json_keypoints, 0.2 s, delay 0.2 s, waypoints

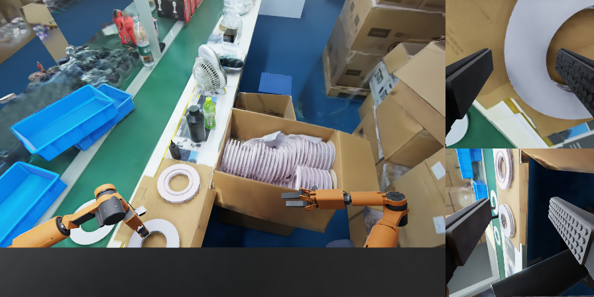R 369 -238 174, 18 87 -47, -9 -46 -88, 57. L 300 320 59, -1 0 -100, -69 -72 1, 60. Base. Camera 59 0 924, 59 0 -81, 0 -100 0
{"right": {"points": [347.5, -342.0, 230.1, 372.2, -220.5, 207.5, 365.0, -255.8, 139.9]}, "left": {"points": [301.4, 319.6, 179.4, 272.0, 291.1, 59.7, 327.4, 349.0, 59.2]}, "base": [0.0, 0.0, 0.000]}

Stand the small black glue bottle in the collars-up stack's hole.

{"right": {"points": [347.5, -342.6, 230.3, 372.7, -220.4, 209.6, 365.1, -257.2, 138.7]}, "left": {"points": [387.4, 299.2, 223.9, 358.0, 269.7, 104.1, 414.4, 329.1, 103.7]}}
